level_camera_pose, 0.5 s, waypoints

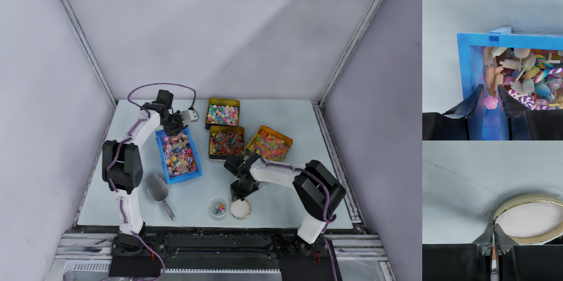R 98 932 342, 0 100 -1, 51 -1 -86, 1. L -160 834 619, 36 87 35, 34 23 -91, 15. Camera 951, 0 83 56, 100 0 0
R525733336500600499551499414001 L460708405536587535534523409015

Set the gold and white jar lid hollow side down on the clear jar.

R525733336500600499551499414000 L459718407536587534534522409015
